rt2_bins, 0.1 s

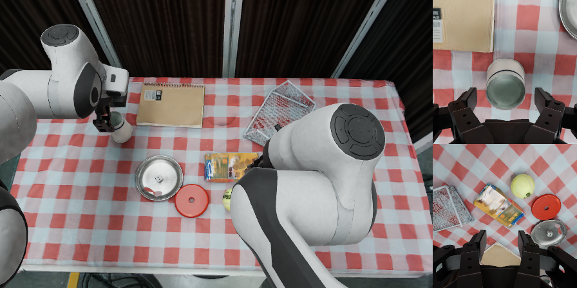R 403 -143 259, 24 20 -95, -64 77 0, 40. L 602 247 101, 0 0 -100, -100 0 0, 70. Camera 171 -43 896, 40 -1 -92, -1 -100 0

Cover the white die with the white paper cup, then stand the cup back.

0 128 128 128 128 128 128 136 128 128 126 128 128 128 89
